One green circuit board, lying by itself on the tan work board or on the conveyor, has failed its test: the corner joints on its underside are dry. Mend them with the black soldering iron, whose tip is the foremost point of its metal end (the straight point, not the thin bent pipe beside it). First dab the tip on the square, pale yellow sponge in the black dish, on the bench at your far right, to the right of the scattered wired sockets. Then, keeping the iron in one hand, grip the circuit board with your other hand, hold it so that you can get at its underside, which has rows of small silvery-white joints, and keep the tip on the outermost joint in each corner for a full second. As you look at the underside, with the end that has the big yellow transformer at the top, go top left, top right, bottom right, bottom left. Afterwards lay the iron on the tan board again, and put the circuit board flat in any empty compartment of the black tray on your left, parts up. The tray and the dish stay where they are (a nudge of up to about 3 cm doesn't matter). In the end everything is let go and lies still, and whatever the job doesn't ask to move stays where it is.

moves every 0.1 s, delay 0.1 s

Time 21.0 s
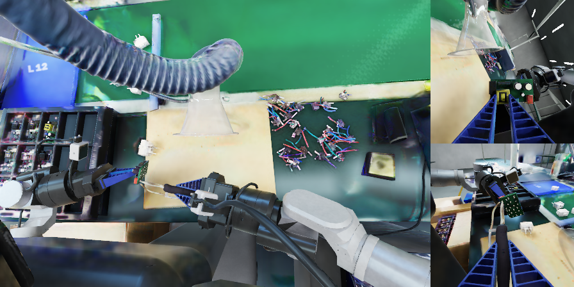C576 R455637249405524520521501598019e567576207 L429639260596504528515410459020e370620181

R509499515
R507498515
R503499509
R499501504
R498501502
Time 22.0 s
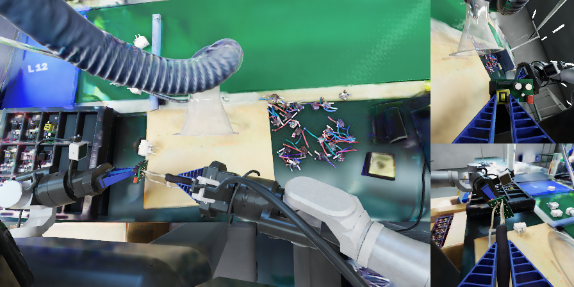C576 R456636255405525520521500598019e568575210 L429639261596504528516410460020e369620181

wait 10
R503501499
R507502498
R514509498499503500490 L496502505496499502490
R520517499499506498490 L491503511492498505490e478493503
R521531502496517495490 L482505520485494511490e468488504
R520540506495527494490 L478506523480492514490
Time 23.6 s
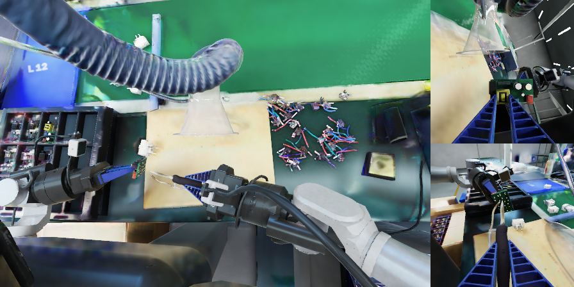C576 R461640254407526527528500596019e566576203 L426640264595512530521407470020e364618183

R519542505493531493490 L474505524479490516490
R519540506492532492490 L472505524478488518490
R519537505492532492490 L471504522479487518490
R521535504491532491490 L471502520480486518490
R521535502492527492490 L471502518481485518490
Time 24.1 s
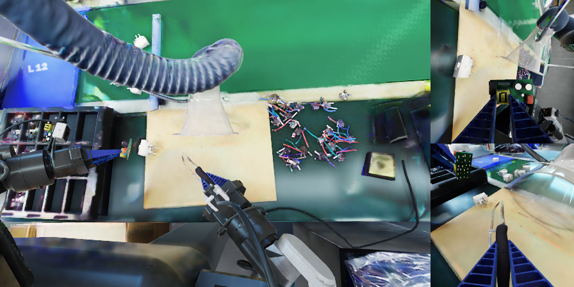C576 R469658258435540565571502570019e552589172 L413645274580550534548413515020e349612188

R519534500493522493490 L472502515482485519490
R514531497494513495490 L471502512483483519490
R507524496497505498490 L472501509484482519490
R504520497 L473501506485482520490
R503516497 L473500504487482520490
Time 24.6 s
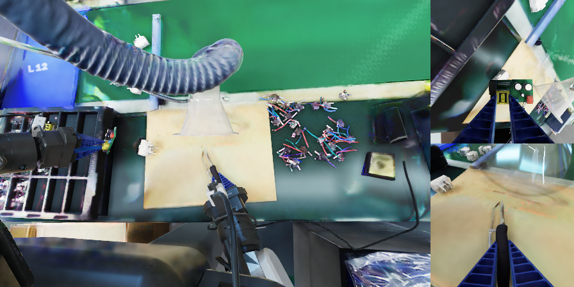C576 R476673260463551577590500543019e527596156 L395648280540587528559452565020e335603208

R503510497 L473500500489481521490
R502505498 L473500498490480521490
R502503498 L475500494492480522490e496477545
R502503498 L474500492494479523490e495466547
R502503498 L473501487496480524490
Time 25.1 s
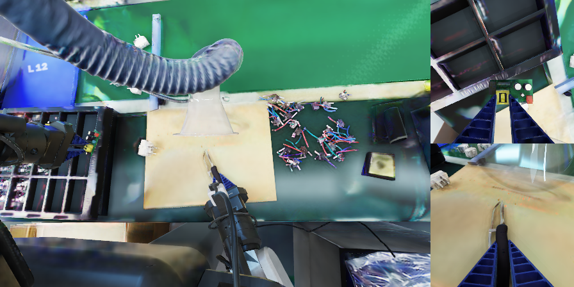C576 R476675260463551577590500543019e526598157 L381649278494599515537488592020e333594231

R502503498 L475501484497480524490
R501503498 L478502482498484521490
R501502498 L480503484500486519490
L487506488501491514490
L492508493501496509490
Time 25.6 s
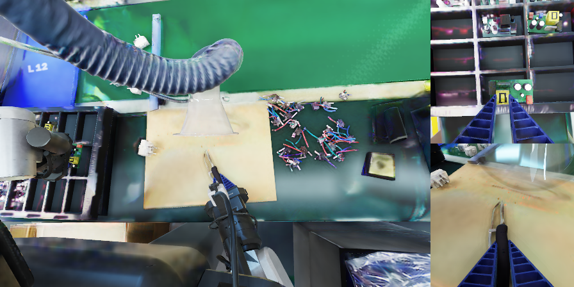C576 R476676259463552577590500543019e526598157 L369650269455589503506500600020e336576252

L497505496501498504490
hold
hold
hold
hold
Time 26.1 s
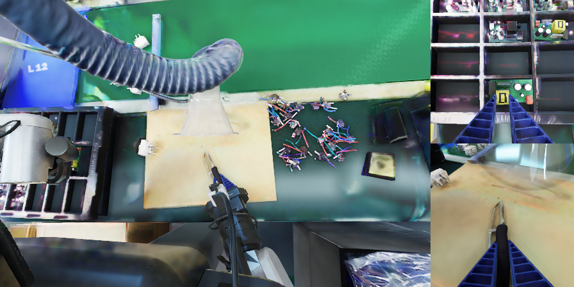C576 R476676259463552577590500543019e526598157 L368652267450586502504500600020e339575256

hold
hold
hold
hold
hold
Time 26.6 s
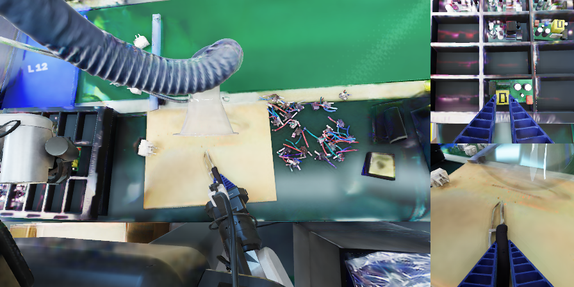C576 R476676259463552577590500543019e526598157 L368652267450586502504500600020e339575256

hold
hold
hold
hold
hold
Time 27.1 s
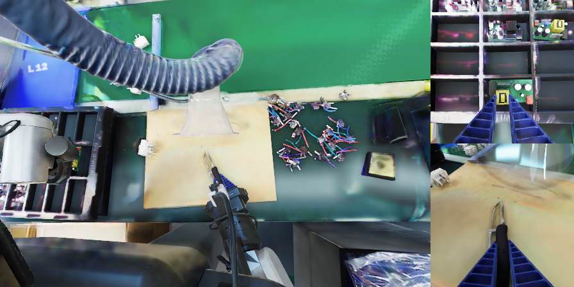C576 R476676259463552577590500543019e526598157 L368652267450586502504500600020e339575256

hold
hold
hold
hold
hold
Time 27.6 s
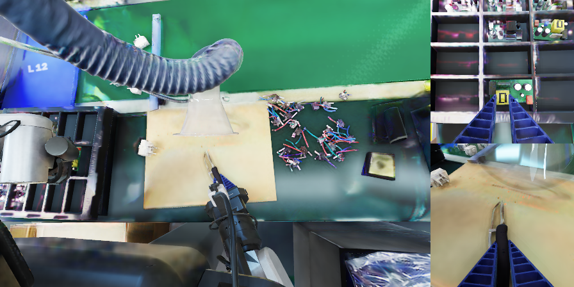C576 R476676259463552577590500543019e526598157 L368652267450586502504500600020e339575256

hold
hold
hold
hold
hold
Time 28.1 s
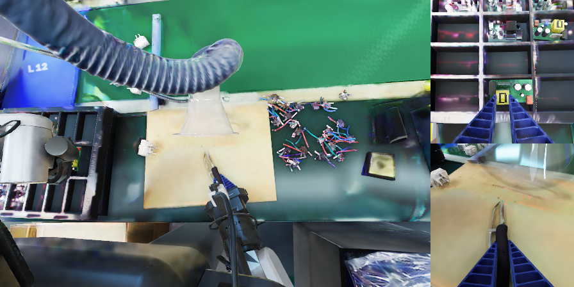C576 R476676259463552577590500543019e526598157 L368652267450586502504500600020e339575256

hold
hold
hold
hold
hold
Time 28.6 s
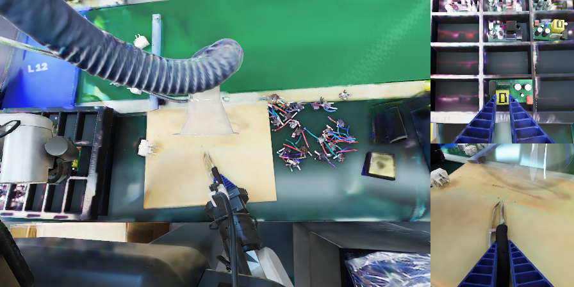C576 R476676259463552577590500543019e526598157 L368652267450586502504500600020e340575257

hold
R500500500500500500527 L504508499499500502490
R500500500500500500527 L508516497499500504490
R501492500500500500520 L505518498499500503490
R502483500 L501516499
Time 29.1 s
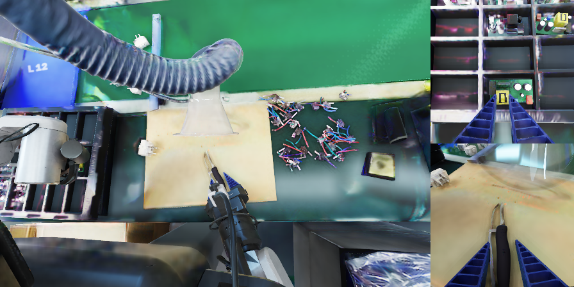C576 R476675259463552577590500543043e527596156 L370656267447585502504500600020e343577260

R510471500 L499514498e506494508
R519463500 L499513497e507490510
R526468500 L498505501
R530476500 L499502500
R524486500 L499502499
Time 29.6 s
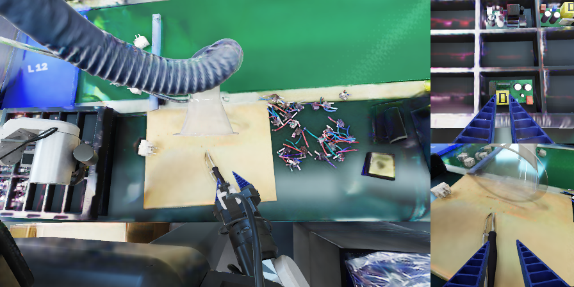C576 R485662259463552577590500543044e536586155 L370661267447585502504501600020e346576263

R517491500 L499502499e506486508
R508496500 L500502499e506486508
R502498500 L500502499
L500502499
L500502499
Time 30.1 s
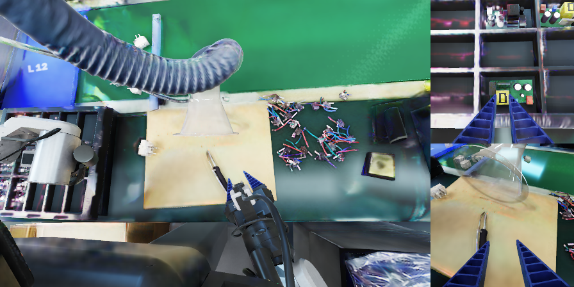C576 R491659258463552577590499543044e540580156 L370661267447584502504500600020e347573264

L500502499
L500502499
L500502499
L500502499
L500502499
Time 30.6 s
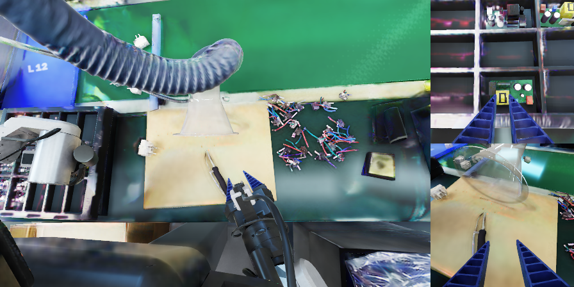C576 R491658258463552577590500543044e540580156 L370661267447584502504500600020e347573264

L500502499500500500514
L500502499500500500508
L499502499499500500505
hold
hold
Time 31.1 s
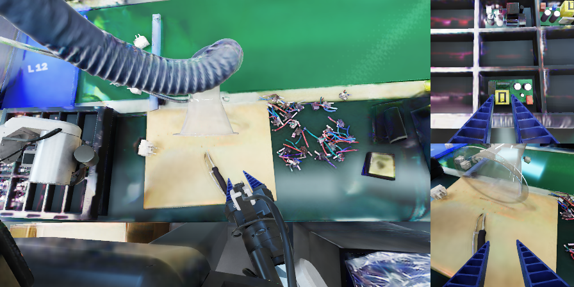C576 R491658259463552577590500543044e540580156 L371661267447585502504500600028e347573265

hold
L500491500
L500481500
L501470508
L500464511e500465504
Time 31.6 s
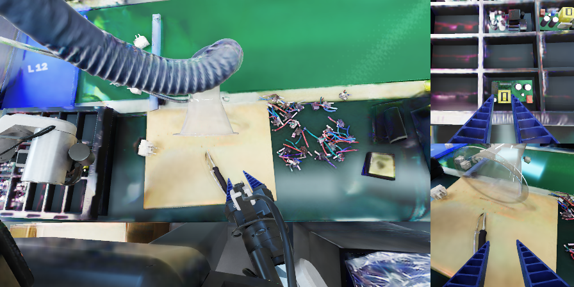C576 R491658259463552577590500543044e540580156 L370656266446584500503502600028e347570265

L501472515e503466505
L501483516
L500493509
L500497504
hold
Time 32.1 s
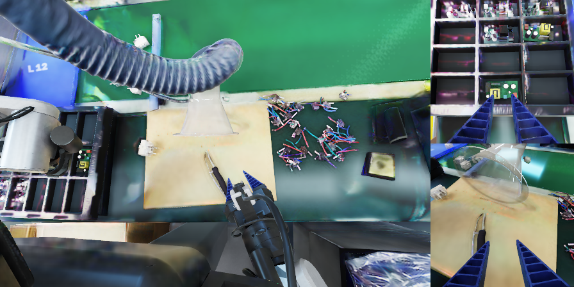C576 R491658259463552577590500543044e540580156 L371647271447585501504501600028e347560266

hold
hold
hold
hold
hold
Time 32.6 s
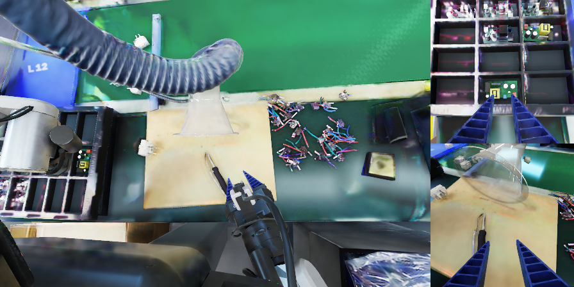C576 R491658259463552577590500543044e540580156 L371647272447585501504501600028e347559266

hold
hold
hold
hold
hold
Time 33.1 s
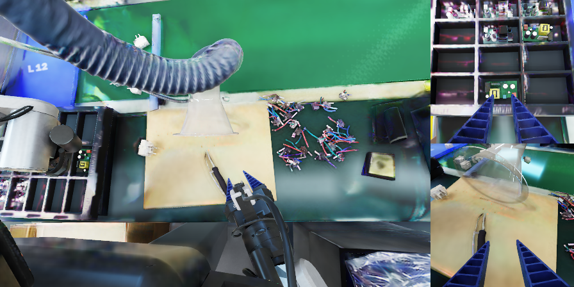C576 R491658259463552577590500543044e540580156 L371647272447585501504501600028e347559266

hold
hold
hold
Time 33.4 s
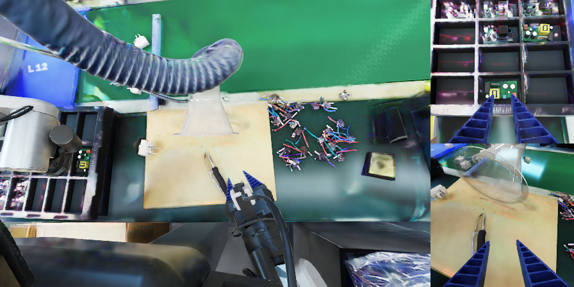C576 R491658259463552577590500543044e540580156 L371647272447584501504501600028e347559266

hold
hold
hold
hold
hold
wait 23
done
